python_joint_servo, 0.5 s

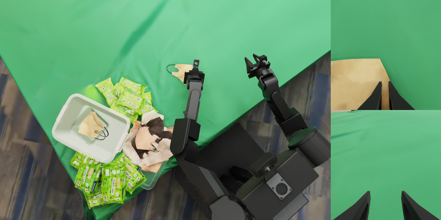R joints 4 20 -11 -115 -16 -16 46, 412 -389 158, 88 -28 -38, -31 -95 -1, 42. L joints 52 7 -72 46 49 7 -40, 557 -162 24, 45 -44 -78, -70 -71 -1, 8. Camera 364 204 1437, 9 -8 -99, -64 -76 0
right.servo_j([0.076, 0.342, -0.183, -2.008, -0.271, -0.273, 0.799])
right.gripper.move(0.042)
left.servo_j([0.903, 0.128, -1.257, 0.803, 0.847, 0.125, -0.693])
left.gripper.move(0.008)

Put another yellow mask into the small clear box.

left.servo_j([0.953, -0.024, -1.189, 1.267, 0.827, 0.402, -0.940])
left.gripper.move(0.000)
